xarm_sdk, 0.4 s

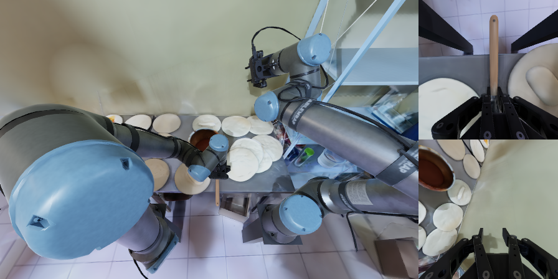R 534 -172 444, 74 34 -57, 52 24 82, 50. L 237 -33 20, 1 0 -100, 2 100 0, 20. Camera -111 1 771, 62 1 -78, 1 -100 -1
right.set_servo_cartesian([533.8, -171.7, 443.9, 125.1, 0.1, 114.9])
right.set_gripper_position(486)
left.set_servo_cartesian([236.6, -33.3, 20.1, -179.9, 0.4, 178.8])
left.set_gripper_position(189)

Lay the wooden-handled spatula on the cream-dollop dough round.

right.set_servo_cartesian([533.8, -171.8, 443.9, 125.1, 0.0, 114.9])
right.set_gripper_position(481)
left.set_servo_cartesian([212.5, -26.4, 36.2, -179.8, 0.5, 179.2])
left.set_gripper_position(0)
